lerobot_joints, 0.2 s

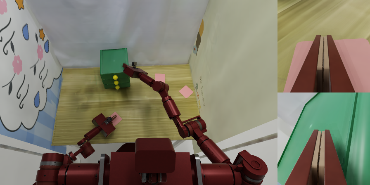R joints 151 -115 -91 -26 41 29 -5, 651 128 232, 66 68 -31, 30 -62 -73, 0. L joints 91 66 -42 -97 2 17 -12, 370 201 21, 66 -60 -46, -71 -70 -11, 0. Camera -1 53 1313, 40 -1 -92, 0 -100 1
{"right_j1.pos": 150.9, "right_j2.pos": -114.6, "right_j3.pos": -91.2, "right_j4.pos": -26.4, "right_j5.pos": 40.6, "right_j6.pos": 29.2, "right_j7.pos": -5.1, "right_grip.pos": 0, "left_j1.pos": 90.8, "left_j2.pos": 66.3, "left_j3.pos": -41.8, "left_j4.pos": -96.8, "left_j5.pos": 1.9, "left_j6.pos": 16.7, "left_j7.pos": -11.7, "left_grip.pos": 0}

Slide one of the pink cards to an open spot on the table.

{"right_j1.pos": 151.0, "right_j2.pos": -114.6, "right_j3.pos": -91.2, "right_j4.pos": -26.3, "right_j5.pos": 40.6, "right_j6.pos": 29.2, "right_j7.pos": -5.1, "right_grip.pos": 0, "left_j1.pos": 90.8, "left_j2.pos": 66.3, "left_j3.pos": -42.0, "left_j4.pos": -96.8, "left_j5.pos": 1.2, "left_j6.pos": 16.7, "left_j7.pos": -11.1, "left_grip.pos": 0}
